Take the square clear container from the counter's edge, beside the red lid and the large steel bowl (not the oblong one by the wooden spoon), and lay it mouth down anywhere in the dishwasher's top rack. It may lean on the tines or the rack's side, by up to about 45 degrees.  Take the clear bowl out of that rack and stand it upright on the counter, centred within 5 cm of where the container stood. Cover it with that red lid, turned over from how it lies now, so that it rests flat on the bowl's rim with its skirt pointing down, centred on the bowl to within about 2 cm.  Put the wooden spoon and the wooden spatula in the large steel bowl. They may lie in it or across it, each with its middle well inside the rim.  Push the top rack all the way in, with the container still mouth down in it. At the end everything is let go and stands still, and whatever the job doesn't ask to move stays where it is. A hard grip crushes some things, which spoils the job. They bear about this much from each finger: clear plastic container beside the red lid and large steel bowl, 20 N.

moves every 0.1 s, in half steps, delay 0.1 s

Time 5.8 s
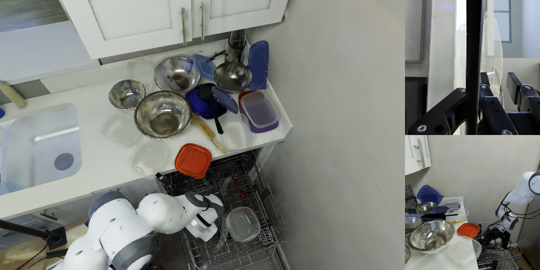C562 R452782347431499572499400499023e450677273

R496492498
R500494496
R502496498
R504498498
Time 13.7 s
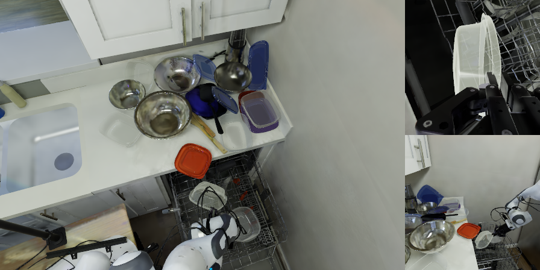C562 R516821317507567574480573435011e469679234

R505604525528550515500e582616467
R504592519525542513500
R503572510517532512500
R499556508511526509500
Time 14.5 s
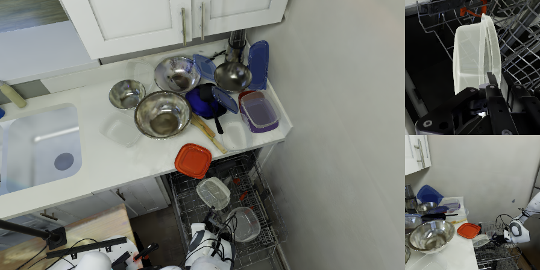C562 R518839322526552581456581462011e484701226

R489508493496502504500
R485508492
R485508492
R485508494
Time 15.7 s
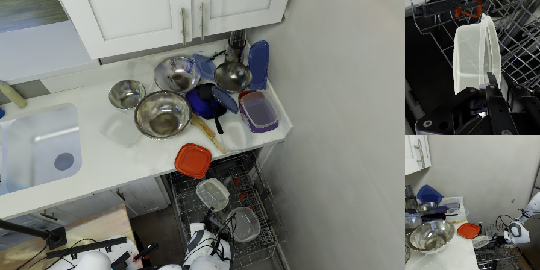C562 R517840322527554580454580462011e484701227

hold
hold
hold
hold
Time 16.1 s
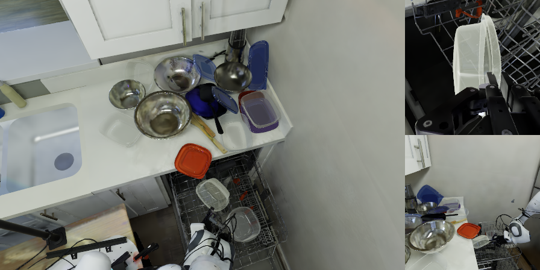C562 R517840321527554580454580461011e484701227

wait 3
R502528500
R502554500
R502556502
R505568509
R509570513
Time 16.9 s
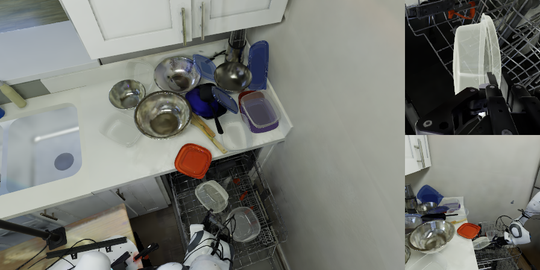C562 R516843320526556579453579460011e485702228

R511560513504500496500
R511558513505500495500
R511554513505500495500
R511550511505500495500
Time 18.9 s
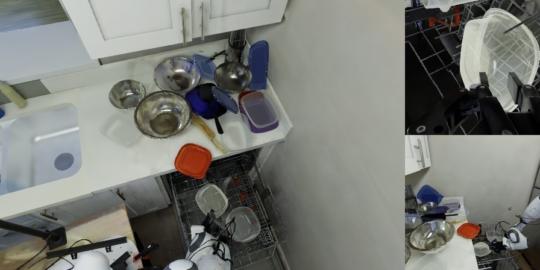C562 R516858321527555579453579461029e490716231

R500508504
hold
R502496498
R502494498
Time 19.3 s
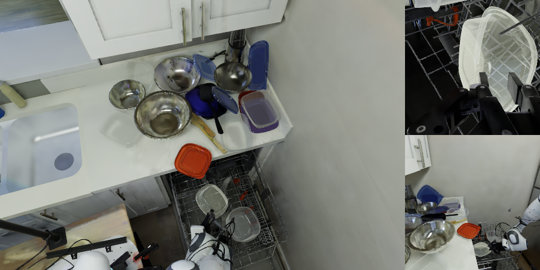C562 R516861322527554580454580461029e490719230

R502492498
R500494498
R498494498
R498494498
R498494498
R498494498
R498494498
R498494498
R498494498
R496496498
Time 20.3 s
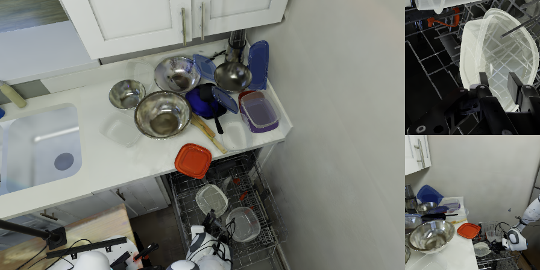C562 R517860322527554580454580461029e490719230

R496496498
R496498500
hold
hold
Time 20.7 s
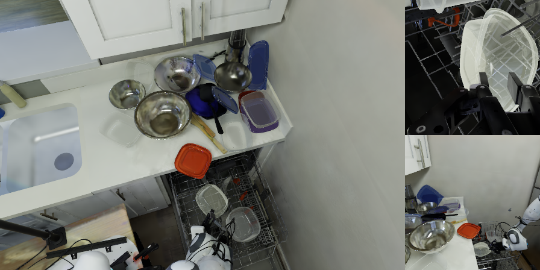C562 R517860321527554580454580461029e490718230

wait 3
R496490485
R491478471
R488462462
R487450456500496498500
R486422462498488496500
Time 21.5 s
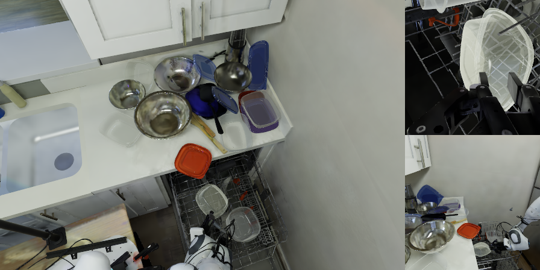C562 R516858318527554580454580461029e489715228

R488400468497482494500
R488392478491464487500
R488394484484448482500
R489406491480436478500
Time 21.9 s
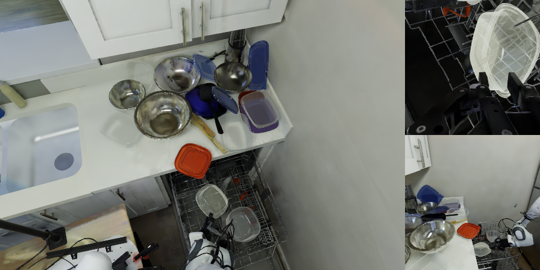C562 R514846314520553582463582456029e485704224

R491418495477430475500
R496432496477430473515e451414559
R499446494477428473515
R507458493477428473513
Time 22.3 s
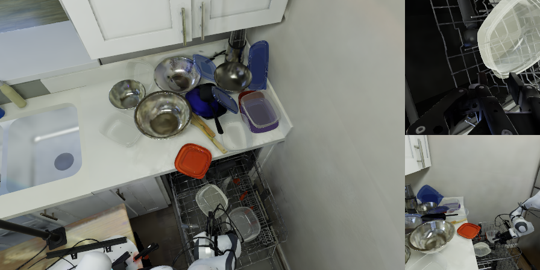C562 R514834313499559581493580441035e479691227

R515466492479428473500
R527468491481430474500
R535470492481430474500
R539472493483430474500
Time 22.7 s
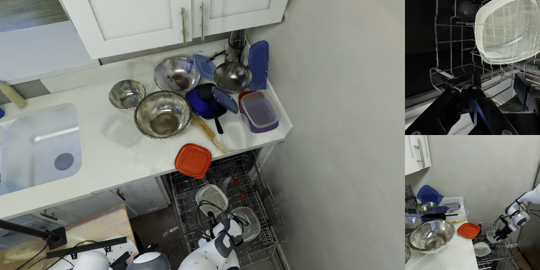C562 R514829311482568571524573436044e474685234

R541472495483428474500
R541474495483428474500
R541474495483428474500
R545480493483428474500
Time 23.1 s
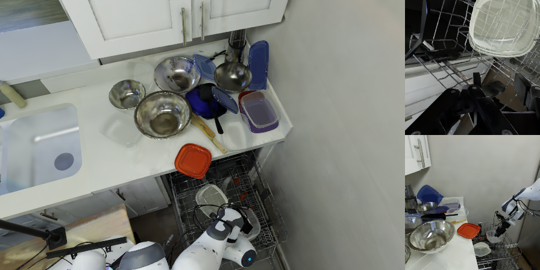C562 R519824307468579552561559447044e471682240

R547486491483428474500
R556498490483426474500
R559508491483424474500
R565518492485422474500
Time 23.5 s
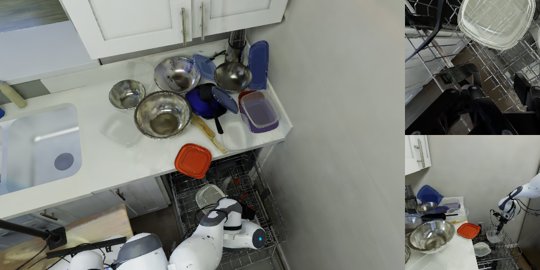C562 R524822305465589531584544467044e470681245

R567526492485422476500
R569534494485422476500
R571538492482422478500e521546559
R567536496484430480500
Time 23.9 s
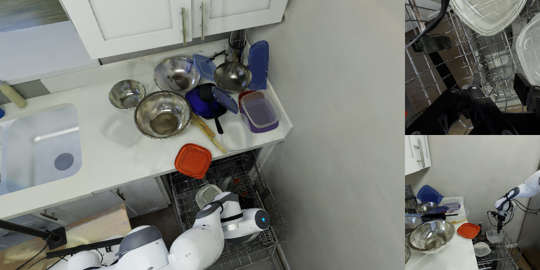C562 R532823301471595510596529498044e471683250

R561534499486436482500
R552528502489448487500
R546524503491458489500
R538520506497472494500
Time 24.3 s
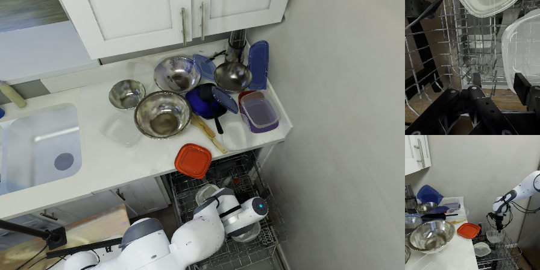C562 R538826299479598495595521523044e471686255

R529518509498482496500
R525518513500488498500
R521518513500492498500
R520518514500492498500
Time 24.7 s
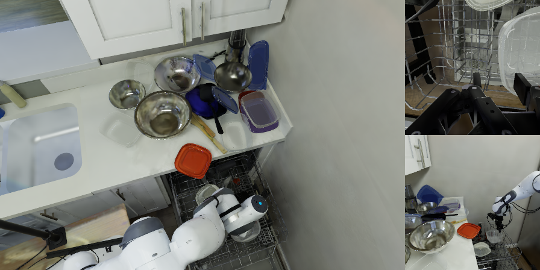C562 R539826298481598493594520529044e471687256

R518518514500492498500
R516516514500494498500
R513512510
R509508505
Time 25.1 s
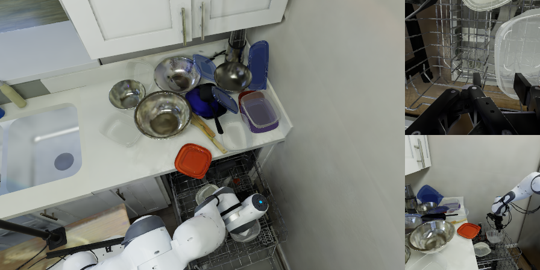C562 R541827299482598492593520532044e472688258

R504502500
hold
R498494498
R496494498
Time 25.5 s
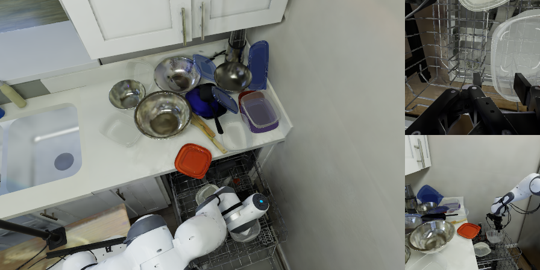C562 R542829300483598492593519533044e473690258

R496494500
R496496498
R496496498
R496496498
R496496498
R496496498
R501524494499496506500
R505552491499490510500
R505574489499488512500
R509586489498488514500
R511572493499492512500
R508564497499494510500
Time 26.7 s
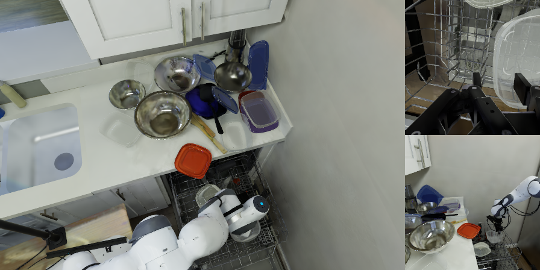C562 R542835299480598491590522537044e475694259

R504552498499496508500
R502544498497498506500
R502534498
R502530498
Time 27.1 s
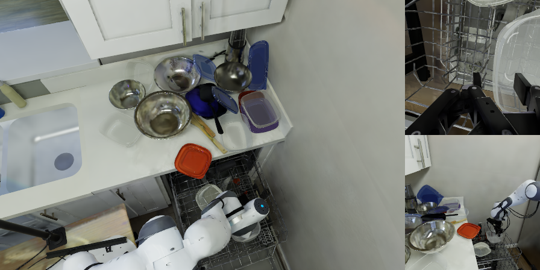C562 R542843298478597491589524538044e479700259

R502530500
R502530500
R504532500
R504532500
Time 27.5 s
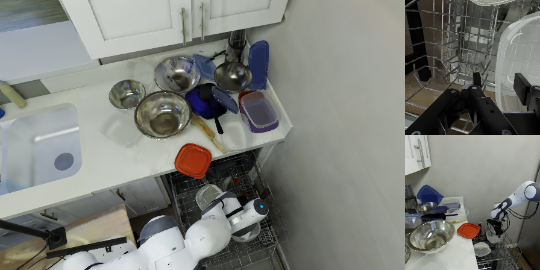C562 R541845297477597490589525539044e479701260

R506530501
R506530501
R508526503
R510522503
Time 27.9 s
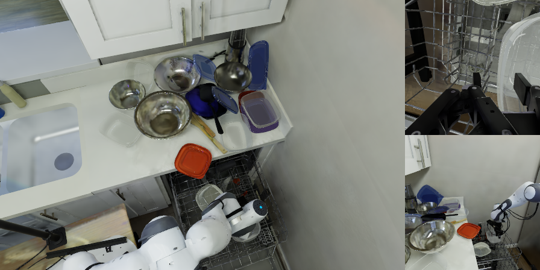C562 R540847297476597490589526539044e480702260

R510518503500500500460
R510516503500500500460
R510516503500500500460
R508516503500500500467
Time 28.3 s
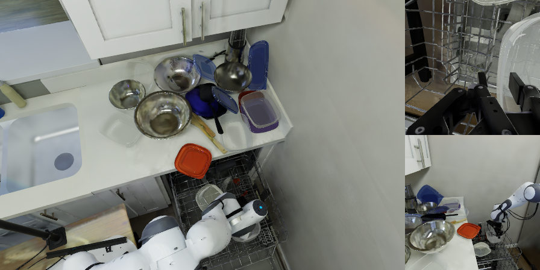C562 R540847297476597490589526539028e480703260

R508516503500500500476
R506512501500500500486
R504506500500500500495
hold
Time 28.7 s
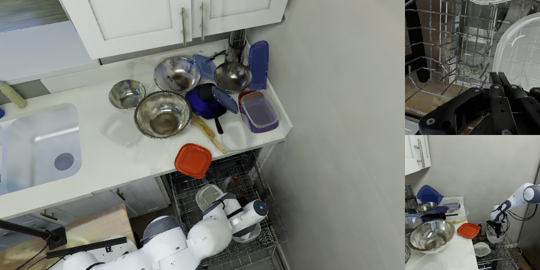C562 R541849297476597490589526539003e481705260

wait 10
R504476502
R509452505
R513420506
R515390508
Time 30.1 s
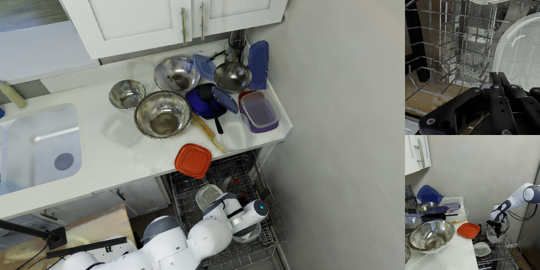C562 R542849297476597490589526538003e481704260

R513348508
R503318506
R481298506502494500496
R459292505504490500496
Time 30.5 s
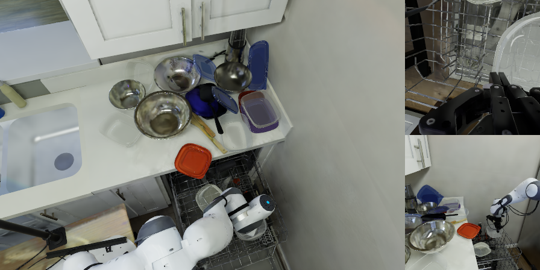C562 R547832299478597489589525539003e477696259

R427298505506482499497
R401306506508474499496
R378314506508468499496
R367320504510464497496
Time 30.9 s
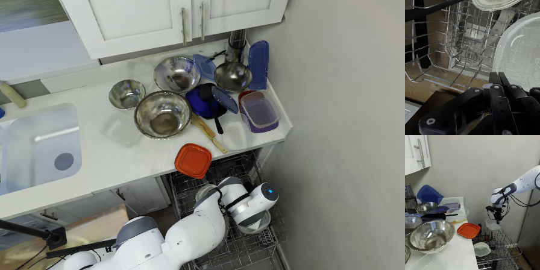C562 R544805302481598489585522548003e466681255

R354330507510462497496
R344340506511460495496
R328362508509462495496
R316382508509462495496
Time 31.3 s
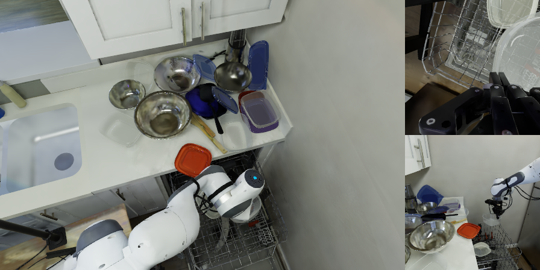C562 R529782308486599491574517565003e448666251

R303410513507466495496
R297432514507468495497
R293454516507470495496
R294470518507472493496
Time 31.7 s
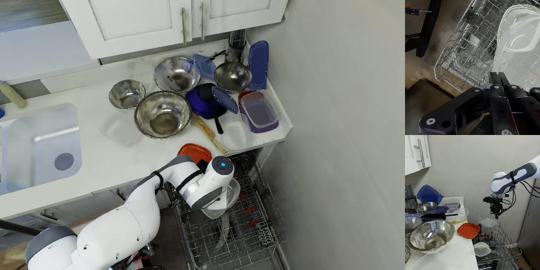C562 R505768314489599492561513578003e427657247

R299478517507474493497
R306482519509476491496
R312484520511476489496
R316486521511476489497e372508421
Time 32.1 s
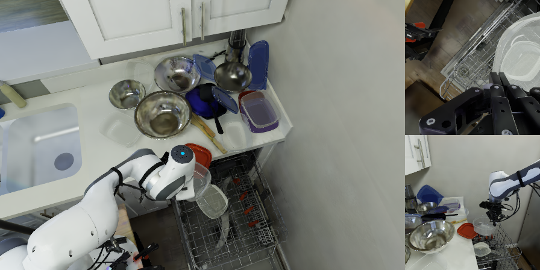C562 R476765321492599493549510586003e409655242

R320490523511476489496e390512423
R326492528511478491496
R341506550511482491496
R357520570509486491496
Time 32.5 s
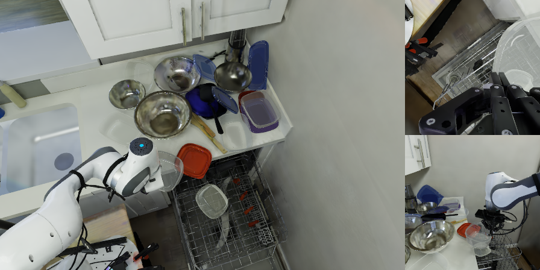C562 R449763329496600495535506594003e396655235

R388534579509490493496
R414544582506494497496
R446550566
R470550553502502502497
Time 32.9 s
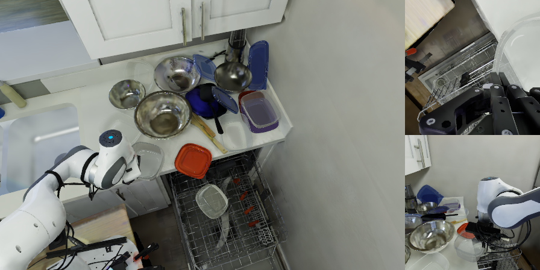C562 R432766340501600499526501597003e394656235

R488552533
R496552520
R501546510
R504540504502506500496
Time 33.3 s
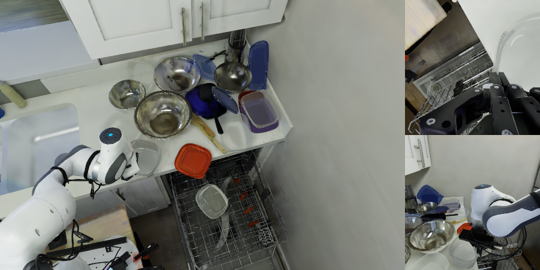C562 R429773345499600499525501597003e400655241

R504530500502506498497
R504522496500506498497
R505514493500506496496
R505510491500506496497
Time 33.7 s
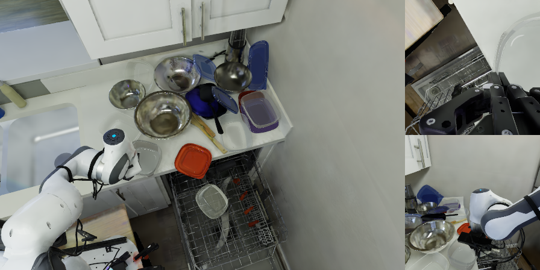C562 R428777347498600500524501597003e404655244

R505508491500506496526
R505506491500506496526
R505506491500508496526
R503508488500506496516
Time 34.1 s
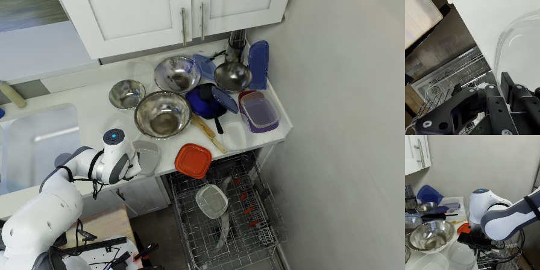C562 R428777347498600500524501597013e404655245

R503506488500504498508
R503504490
R503498492
R502496496
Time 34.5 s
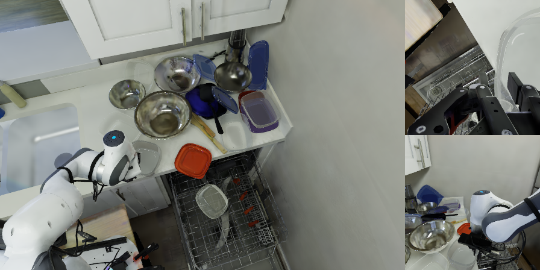C562 R429778346499600500527501596029e403655245

R500494498
R500496498
R498498500
hold
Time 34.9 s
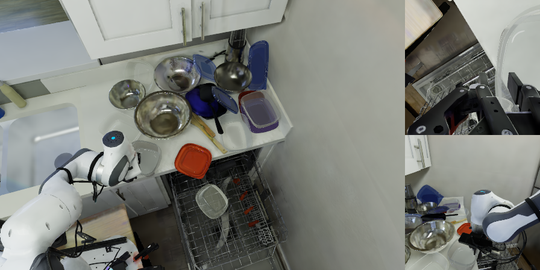C562 R429778346500600500527500596030e403655244

hold
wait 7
R498476500
R498452500
R506426497500504504500
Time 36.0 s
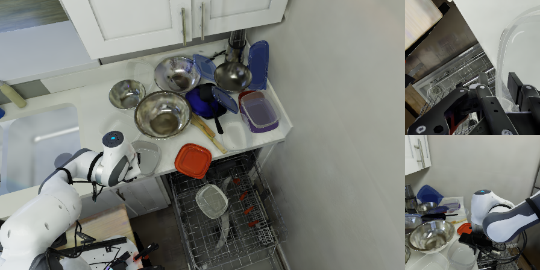C562 R429777346500600500528500596030e402655243

R515404492499510506500
R539416478498526518500
R556436466497540528500
R574458456498552538500
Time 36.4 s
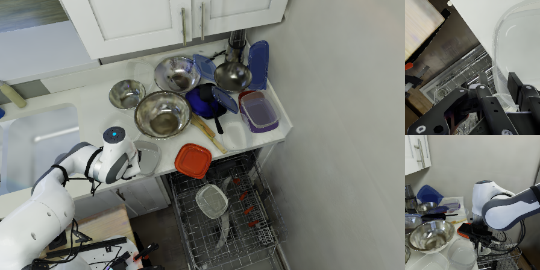C562 R431767344495600501537501593030e399655240

R582472453497560544500
R584478454497562546500
R582478457497564546500
R579478463496564548500
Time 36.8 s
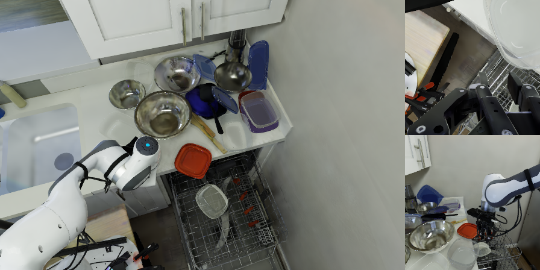C562 R443764337476597505562511578030e401655238

R578480467494566548500
R580484473494568548500
R583490478494568550500
R584498486494568550500
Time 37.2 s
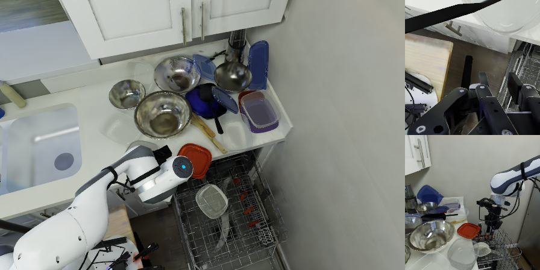C562 R455761330459590516581527553030e406654239

R588506492496566550500
R589514500496566550500
R590518505496566552500
R592520507496566552500
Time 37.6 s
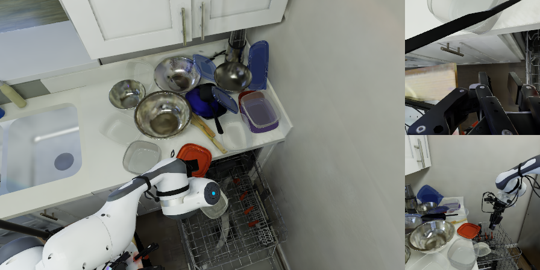C562 R467763328449580532586546523030e416655242

R594520507496566552500
R596520505496566552500
R596518505496566552500
R596518503496566550500
